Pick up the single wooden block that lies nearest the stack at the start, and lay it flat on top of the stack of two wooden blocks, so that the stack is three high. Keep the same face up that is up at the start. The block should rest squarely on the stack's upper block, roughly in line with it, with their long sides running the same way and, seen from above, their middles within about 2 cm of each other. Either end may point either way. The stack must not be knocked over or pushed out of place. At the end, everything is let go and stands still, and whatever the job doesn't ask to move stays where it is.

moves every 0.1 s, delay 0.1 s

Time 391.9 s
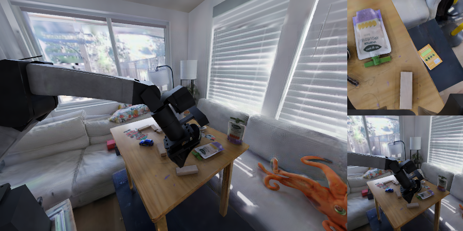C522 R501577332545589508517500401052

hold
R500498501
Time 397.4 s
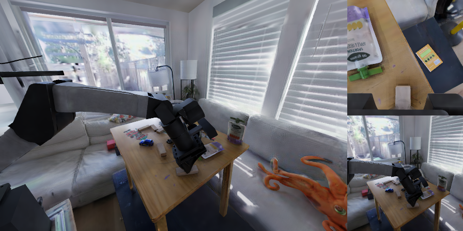C522 R509584332546588507515500401022

R500499500500500500479
R501486502501498497490
R502473503501497495490
R499461508501489492490
R496448512501481490490
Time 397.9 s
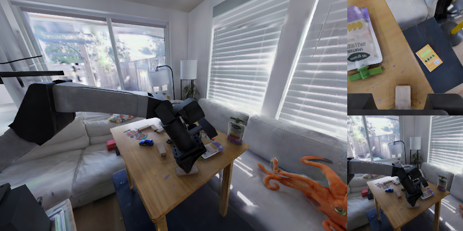C522 R509584332546588507515500401022

R492444517500475489490
R491447521500471489490
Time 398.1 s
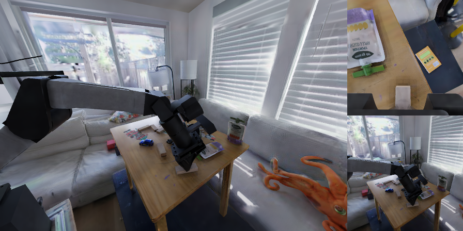C522 R508577332549587510523498403022

R488460522500468491490
R484475524499467494490
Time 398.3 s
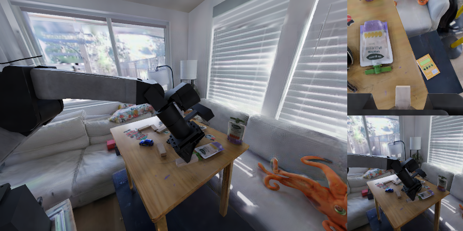C522 R508569333553584515534496406022

R480485526498465497490
R479488529497465497490
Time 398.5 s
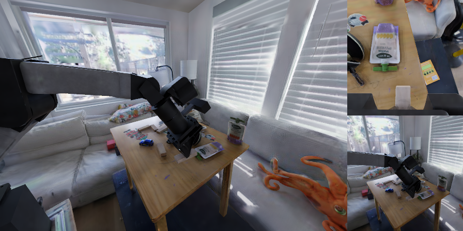C522 R507568335551583521546494411022

R478487529497464497490
R476486528498465497490
